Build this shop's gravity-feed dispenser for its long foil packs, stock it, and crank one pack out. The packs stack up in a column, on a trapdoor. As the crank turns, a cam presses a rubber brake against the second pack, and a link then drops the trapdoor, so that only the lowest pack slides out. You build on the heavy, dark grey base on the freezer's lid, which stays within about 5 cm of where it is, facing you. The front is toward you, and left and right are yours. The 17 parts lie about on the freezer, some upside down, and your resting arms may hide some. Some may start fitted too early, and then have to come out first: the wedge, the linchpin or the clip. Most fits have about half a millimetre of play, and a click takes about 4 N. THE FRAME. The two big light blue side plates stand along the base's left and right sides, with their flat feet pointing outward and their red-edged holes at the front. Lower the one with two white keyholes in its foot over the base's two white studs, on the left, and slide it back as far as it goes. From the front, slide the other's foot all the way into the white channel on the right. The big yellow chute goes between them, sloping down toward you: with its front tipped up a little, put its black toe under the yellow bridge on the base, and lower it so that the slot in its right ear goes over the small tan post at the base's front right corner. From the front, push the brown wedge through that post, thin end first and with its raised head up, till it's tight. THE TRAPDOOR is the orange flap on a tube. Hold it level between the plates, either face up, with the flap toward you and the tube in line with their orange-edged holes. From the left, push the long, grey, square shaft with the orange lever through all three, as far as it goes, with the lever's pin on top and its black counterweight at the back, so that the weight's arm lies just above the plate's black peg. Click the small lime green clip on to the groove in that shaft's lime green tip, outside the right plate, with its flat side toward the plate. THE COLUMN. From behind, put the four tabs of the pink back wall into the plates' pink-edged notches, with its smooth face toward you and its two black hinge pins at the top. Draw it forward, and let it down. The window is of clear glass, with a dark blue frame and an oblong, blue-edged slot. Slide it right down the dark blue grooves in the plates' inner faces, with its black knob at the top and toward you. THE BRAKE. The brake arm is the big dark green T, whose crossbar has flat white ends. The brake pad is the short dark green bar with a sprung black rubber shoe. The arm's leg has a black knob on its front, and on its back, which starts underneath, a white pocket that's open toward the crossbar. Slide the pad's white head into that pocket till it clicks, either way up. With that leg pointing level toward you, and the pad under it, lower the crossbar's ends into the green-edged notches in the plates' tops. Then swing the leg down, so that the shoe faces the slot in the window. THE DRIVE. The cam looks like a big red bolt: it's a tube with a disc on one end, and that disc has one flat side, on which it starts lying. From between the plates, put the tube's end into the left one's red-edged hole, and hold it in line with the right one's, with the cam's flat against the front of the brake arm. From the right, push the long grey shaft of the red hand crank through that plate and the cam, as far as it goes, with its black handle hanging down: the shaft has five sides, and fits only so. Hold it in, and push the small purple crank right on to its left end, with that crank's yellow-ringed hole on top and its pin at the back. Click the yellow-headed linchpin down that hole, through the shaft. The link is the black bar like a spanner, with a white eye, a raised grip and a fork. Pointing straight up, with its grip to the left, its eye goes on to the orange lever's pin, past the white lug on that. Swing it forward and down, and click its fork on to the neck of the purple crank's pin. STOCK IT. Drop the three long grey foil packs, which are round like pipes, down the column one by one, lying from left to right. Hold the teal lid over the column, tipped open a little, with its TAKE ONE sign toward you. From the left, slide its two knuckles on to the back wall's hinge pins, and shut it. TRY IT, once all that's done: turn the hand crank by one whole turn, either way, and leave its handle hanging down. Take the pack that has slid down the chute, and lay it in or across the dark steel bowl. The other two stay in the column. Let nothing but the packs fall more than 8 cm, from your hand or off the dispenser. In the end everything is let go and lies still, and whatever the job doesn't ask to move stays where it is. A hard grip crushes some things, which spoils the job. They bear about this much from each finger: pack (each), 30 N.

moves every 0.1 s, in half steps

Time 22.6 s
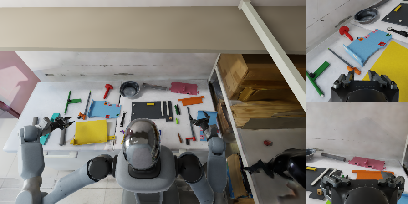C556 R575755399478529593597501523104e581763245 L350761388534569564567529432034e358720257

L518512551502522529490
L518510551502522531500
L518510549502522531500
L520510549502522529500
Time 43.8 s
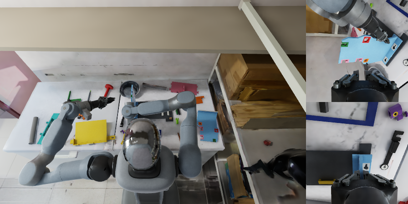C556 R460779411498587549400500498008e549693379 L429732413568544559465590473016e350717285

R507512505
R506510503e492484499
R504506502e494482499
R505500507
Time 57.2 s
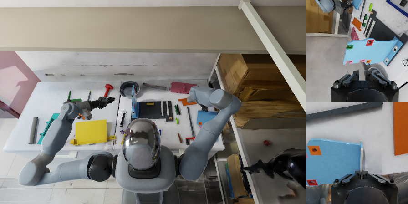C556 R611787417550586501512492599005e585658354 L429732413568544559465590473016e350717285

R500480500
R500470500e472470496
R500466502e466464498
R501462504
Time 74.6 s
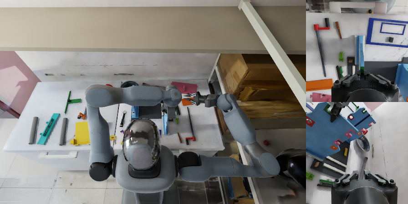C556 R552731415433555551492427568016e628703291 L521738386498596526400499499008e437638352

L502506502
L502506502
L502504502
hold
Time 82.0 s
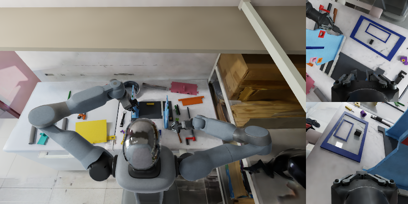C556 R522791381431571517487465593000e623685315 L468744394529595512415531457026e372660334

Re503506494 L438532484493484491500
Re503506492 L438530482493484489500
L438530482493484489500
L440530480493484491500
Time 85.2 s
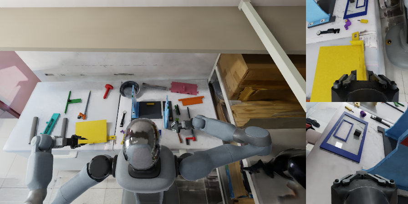C556 R522791381431571517487465593000e624685314 L378780352547583531504533406026e367717241

L483508490498494500500e501460490
L485508490e497446492
L489508489498498500500
L491506493498496500500
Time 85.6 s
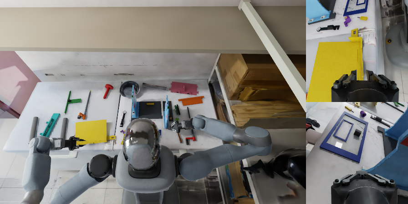C556 R522791381431571517487465593000e624685314 L375781350546583532507533406026e367710240

L491506495e498464498
L489506493498496498500e496454499
L493506491
L496504498
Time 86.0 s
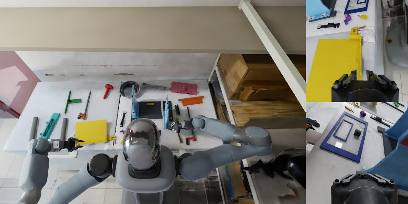C556 R522791381431571517487465593000e624685314 L373782348546582533509532406026e367705239

hold
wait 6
R501500506
R500500512
R498500512
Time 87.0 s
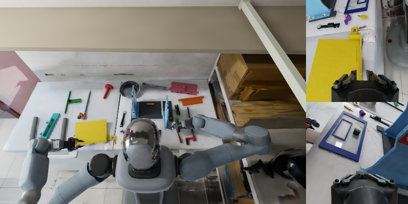C556 R522791382431571517487465593000e623685315 L373782349547582532509532406026e367705240

R498500514
R500498516
R500498516
R500498516
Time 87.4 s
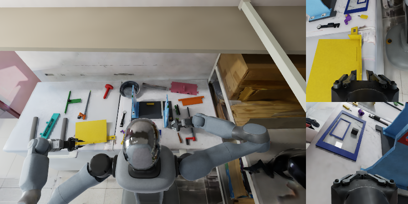C556 R522791384431571516487465593000e622684318 L373782349546582532509532406026e367705240

R500498518
R500498516
R500500516
R498500518
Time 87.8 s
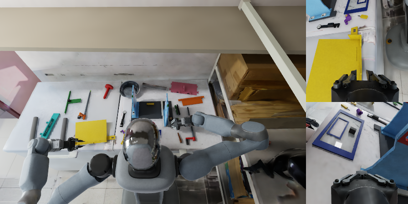C556 R522791387431571516487466593000e621683320 L373782349546582532509532406026e367705240

R500498516
R500498516e499504506
R498498516
R500498516
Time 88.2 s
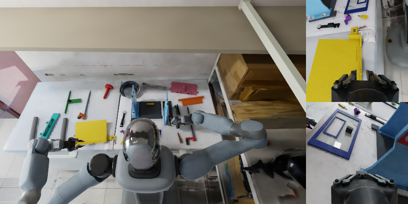C556 R522791390431571517487465593000e621683322 L373782349546582532509532406026e367705240

R500500514
R500500516
R500500514
R500498516
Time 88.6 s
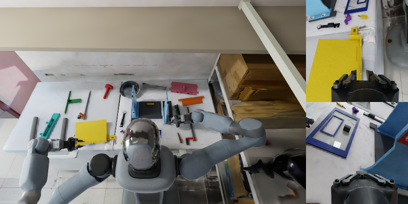C556 R522791392431571517487465593000e620683324 L373782349546582532509532406026e367705240

R498498516
R498500514
R500500514
R500498516
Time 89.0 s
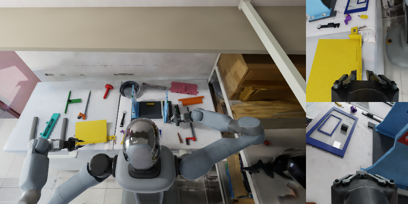C556 R522791395431571517487465593000e619682327 L373782349546582532509532406026e367705240

R498498516
R498500514
R500500516
R500498514
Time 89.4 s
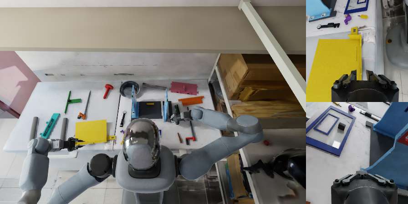C556 R522791397431571517487465593000e618682329 L373782349546582532509532406026e367705240

R500498514e499506504
R498500516
R500500516
R500500516
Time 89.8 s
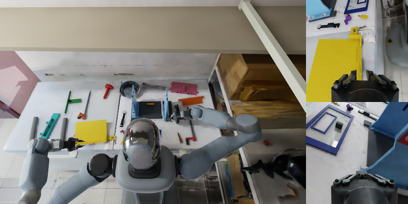C556 R522791400431571517487465593000e617683330 L373782349546582532509532406026e367705240

R498498516
R498498514
R498498514
R498498516
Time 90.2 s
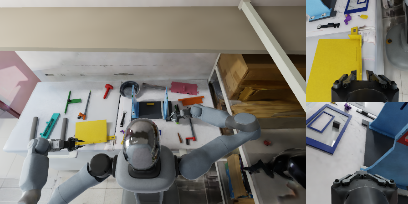C556 R522791403431571517487465593000e616683332 L373782349546582532509532406026e367705240

R498498514
R500500514
R498500516
R498498516
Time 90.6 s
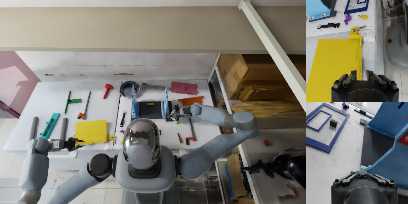C556 R522791405431571517487465593000e615682334 L373782349546582532509532406026e367705240

R498498512
R499500510
R498500512
R498498512
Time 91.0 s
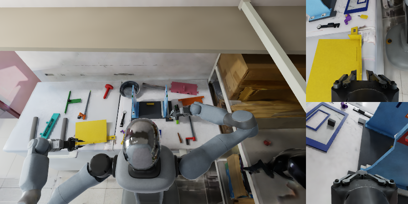C556 R522791407431571517487465593000e614682336 L373782349546582532509532406026e367705240

R498498512e500508502
R498498512e499508504
R500498516
R502498518
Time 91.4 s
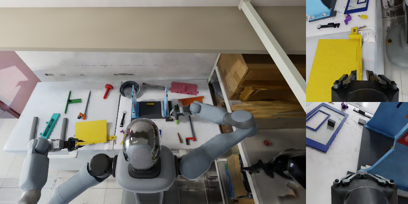C556 R521791407431571515486466593000e614683336 L373782349546582532509532406026e367705240

R504498519
R504496519
R504496519
R504496519
R504496519
R504496519
R506494519
R506494519
R504486497 L513524510
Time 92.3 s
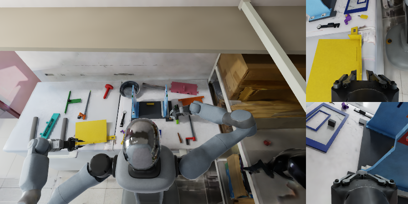C556 R521791407431571515486466593000e614683336 L373783349546582533509532406026e367705240

R505476476 L528550520500498502500
R499482478 L527536511
R507474491501498504500 L521524507
R526458505501500504500 L519528512
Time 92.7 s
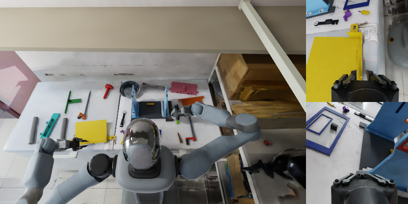C556 R523786405430570516487465593000e617683330 L377790352545583533510532406026e365706242

R536444517503506504500 L519522508
R538440519503506506500e525514449 L511510505
R538440519503506506500e524520451 L505508505
R522462517503504504500 L504506502
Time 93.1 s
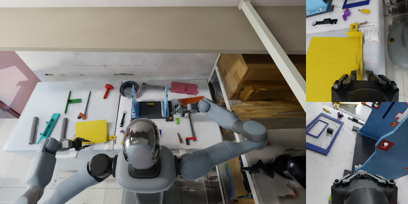C556 R531775408429567520491463592000e622685320 L379793353545583533510532406026e364706243

R522460515503504504500
R530448516501504506500
R537436527503506506500
R522460519504504502500
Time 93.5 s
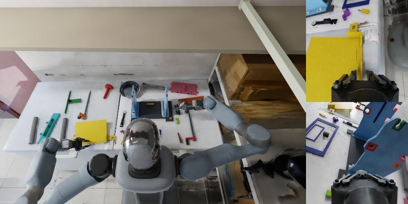C556 R536765411427564523495462592000e624686315 L379793353545583533510532406026e364706243

R524460515505504505500e509514475
R532448516503506506500e512520469
R539440523503508506500
R522464515504504502500
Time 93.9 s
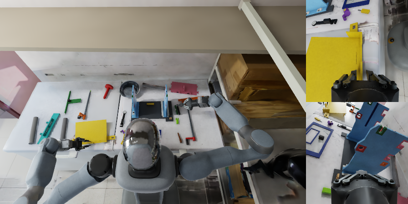C556 R543756414426561527500460592000e625689310 L379793353545583533510532406026e364706243

R524462515503504504500
R532448514503506506500
R541436523507508507500
R522460515504504502500
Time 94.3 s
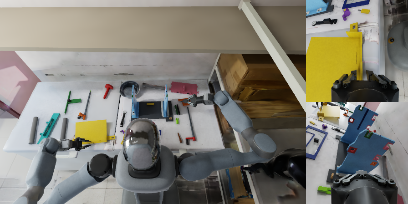C556 R549747417425558531505458591000e626690306 L379793353545583533510532406026e364706243

R523460511504504502500
R529452512503504504500
R532448516505506507500
R527460513503506504500e503514488
